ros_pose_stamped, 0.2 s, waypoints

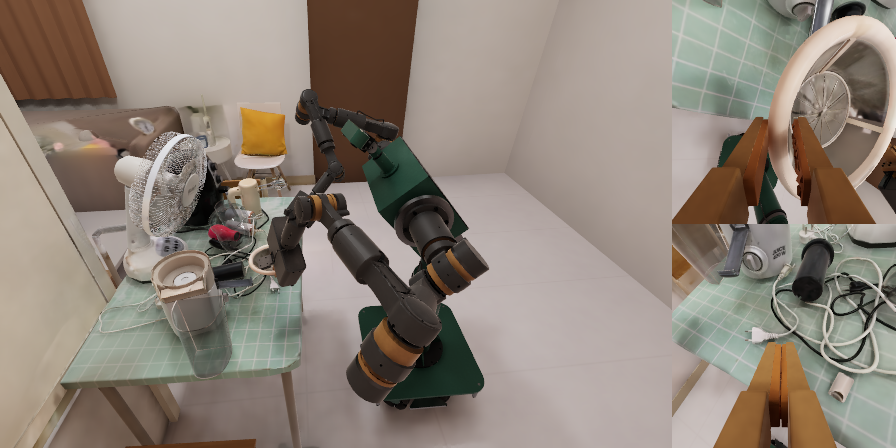R 550 15 155, 64 44 -63, 44 -88 -17, 0. L 559 283 226, 29 -36 -89, 25 -86 44, 12. Base. Head 8 52. Camera 457 930 808, -7 -82 -56, -100 8 0
right_pose: {position: {x: 0.5500, y: 0.0153, z: 0.1546}, orientation: {x: -0.886, y: -0.172, z: -0.393, w: 0.175}}
right_gripper: {position: 0.0000}
left_pose: {position: {x: 0.5586, y: 0.2832, z: 0.2256}, orientation: {x: 0.958, y: 0.158, z: 0.118, w: 0.208}}
left_gripper: {position: 0.0120}
base: {forward: 0.0000, left: 0.0000, turn_left: 0.000}
head: {pan: 0.138, tilt: 0.908}

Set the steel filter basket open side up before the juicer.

right_pose: {position: {x: 0.5501, y: 0.0156, z: 0.1548}, orientation: {x: -0.886, y: -0.172, z: -0.393, w: 0.175}}
left_pose: {position: {x: 0.5334, y: 0.2808, z: 0.1853}, orientation: {x: 0.958, y: 0.155, z: 0.123, w: 0.209}}
left_gripper: {position: 0.0000}
base: {forward: 0.0000, left: 0.0000, turn_left: 0.001}
